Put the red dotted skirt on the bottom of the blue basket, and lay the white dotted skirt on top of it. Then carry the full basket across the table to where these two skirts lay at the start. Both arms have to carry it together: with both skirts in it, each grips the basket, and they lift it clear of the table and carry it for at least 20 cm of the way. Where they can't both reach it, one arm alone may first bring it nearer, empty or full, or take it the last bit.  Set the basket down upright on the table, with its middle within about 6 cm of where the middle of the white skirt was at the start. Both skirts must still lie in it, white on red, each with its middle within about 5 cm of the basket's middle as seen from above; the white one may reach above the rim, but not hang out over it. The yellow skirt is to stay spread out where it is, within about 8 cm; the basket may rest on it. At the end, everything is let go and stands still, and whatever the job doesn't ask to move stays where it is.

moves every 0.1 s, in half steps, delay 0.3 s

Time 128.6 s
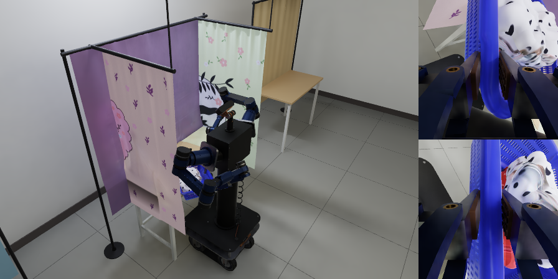C533 R496872703472566430423441475017 L500869664432563537474431568017

R505496526501512502490 L487496525500514500490
R505498526501512502490 L486496524502514499490
R507498525501510502490 L488498524502512499490
R510498525501512502490 L491498525500512500490
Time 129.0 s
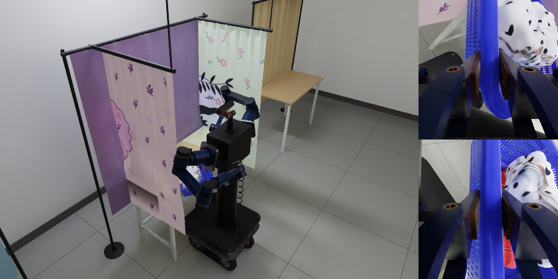C533 R497871708467566433421441481017 L497868668435562543480431569017

R510500525501512502490 L491498527500512500490
R510500525503510500490 L491500525500510500490
R510498523502508499490 L492500522500510500490
R508498519500508500490 L493498521500510500490
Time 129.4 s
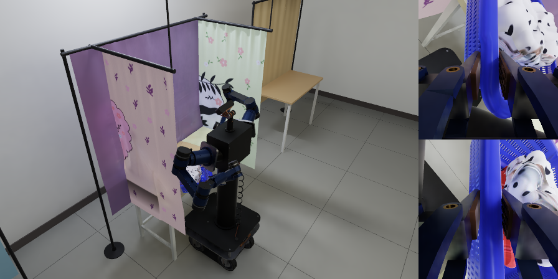C533 R499871714459566437419442491017 L495868674440563550487431571017

R504500512 L494498512
R506500511501504502490 L497500510500504500490
R507500512501504502490 L498500514501506502490
R505502514500504500490 L498500517501506502490
